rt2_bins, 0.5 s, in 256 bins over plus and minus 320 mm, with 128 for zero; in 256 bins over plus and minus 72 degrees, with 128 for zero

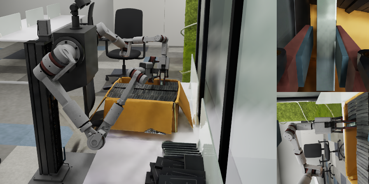R 441 14 425, 35 92 -20, -7 -19 -98, 76. L 458 451 189, -4 -32 -95, -100 -5 5, 19. Camera 519 -1712 919, -10 93 -34, 99 10 0

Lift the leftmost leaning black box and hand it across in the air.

0 135 133 49 75 151 104 0 128 128 128 128 128 128 195
